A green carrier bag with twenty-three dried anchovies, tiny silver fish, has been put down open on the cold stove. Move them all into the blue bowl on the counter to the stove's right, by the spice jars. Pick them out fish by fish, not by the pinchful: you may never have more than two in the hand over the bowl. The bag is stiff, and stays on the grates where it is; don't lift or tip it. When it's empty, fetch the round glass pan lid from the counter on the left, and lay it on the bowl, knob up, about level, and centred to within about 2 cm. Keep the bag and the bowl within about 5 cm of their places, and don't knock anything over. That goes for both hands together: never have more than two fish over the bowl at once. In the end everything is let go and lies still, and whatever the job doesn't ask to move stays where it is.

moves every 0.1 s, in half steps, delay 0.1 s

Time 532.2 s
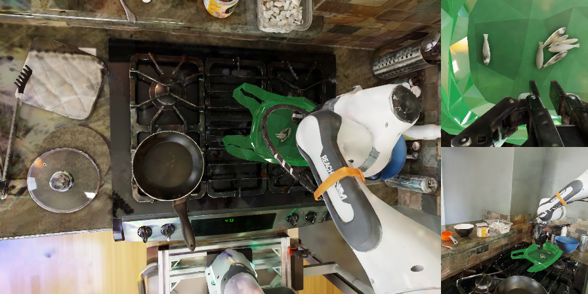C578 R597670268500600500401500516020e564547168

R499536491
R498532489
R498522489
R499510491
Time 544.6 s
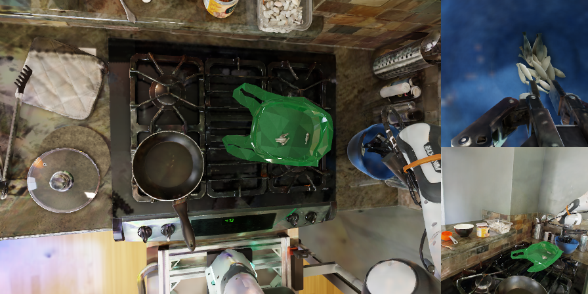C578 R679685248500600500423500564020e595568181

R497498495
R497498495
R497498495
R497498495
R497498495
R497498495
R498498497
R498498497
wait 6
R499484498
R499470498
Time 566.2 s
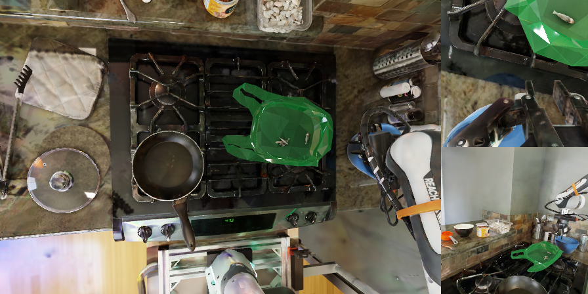C578 R632653248496600501475498597028e567544158

R416498501497510492500
R418498500498508494500
R419498501498508494500
R419498501498508494500
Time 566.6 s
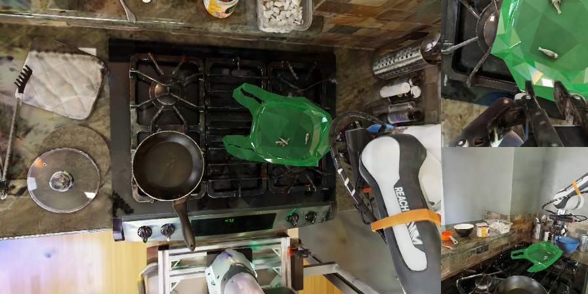C578 R617653249496600500477499597028e562543154

R420502503499510491500
R418506504499510491500
R426512504499510491500
R436514505500508493500
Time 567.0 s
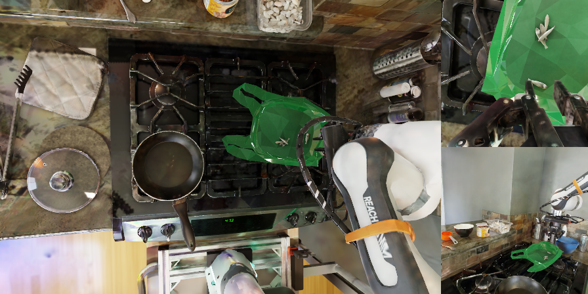C578 R602654250496600500480499598028e558542150

R452514503500508493500
R466514503498508494500
R476514504498508494500
R483512507498506494500
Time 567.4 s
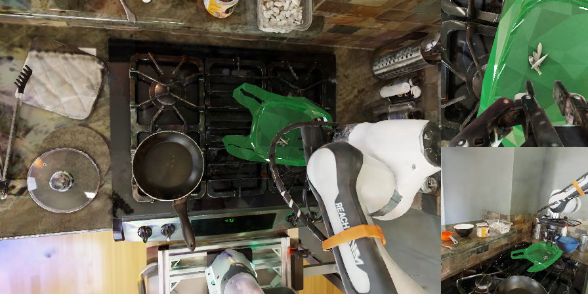C578 R593657251497600500482499598028e556541148

R488510508500506493500
R491508508501506494500
R493508507501504494500
R494508506499504496500
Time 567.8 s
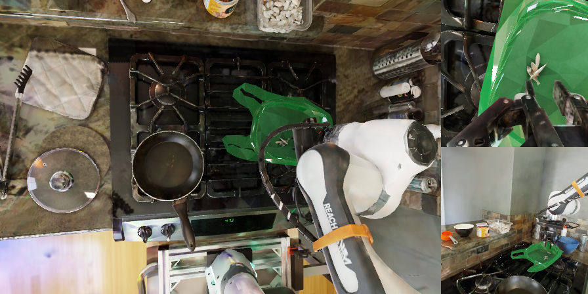C578 R589659251497600500483499599028e556541149

R496506508499504496500
R498504508499506496500
R498502508499506496500
R501502509499506496500
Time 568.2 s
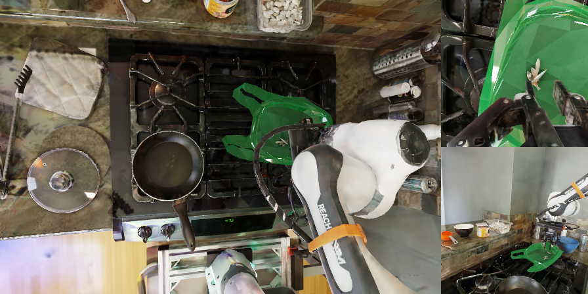C578 R587660251497600500483500599028e556541149

R504500509499504496500
R507498510499504496500
R507498510499504496500
R507498510499504496500
R507498510499504496500
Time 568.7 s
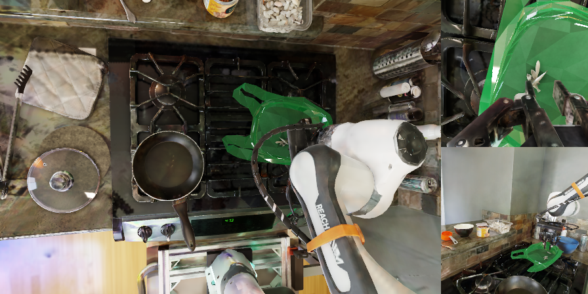C578 R587661250497600500484500599028e556541149

R508498509
R507498507
R506500508
R504500507
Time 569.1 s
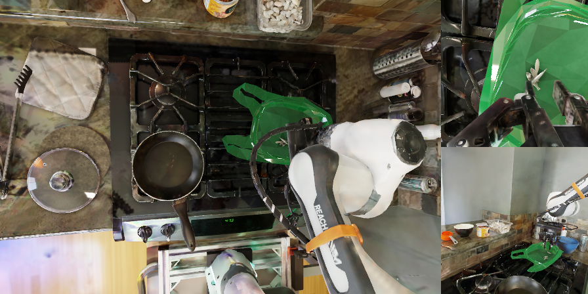C578 R587661251499600500486500599028e556541149

R502500506
R502502503
R502504503
hold
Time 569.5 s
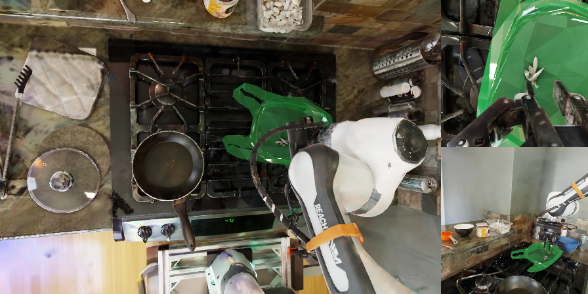C578 R588660252499600500486500599028e556541149

hold
hold
hold
hold
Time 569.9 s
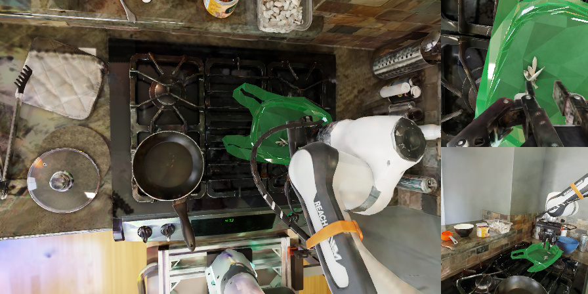C578 R588661252499600500486500599028e556541150

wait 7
R489506495
R478512493
R468536492500502500500
R463554491
R468554492
R479556497
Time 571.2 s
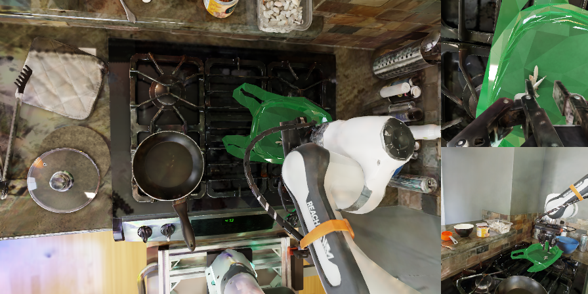C578 R585664251499600499485501599028e556542151

R487552499503504498500
R494542502
R496538501
R496532501
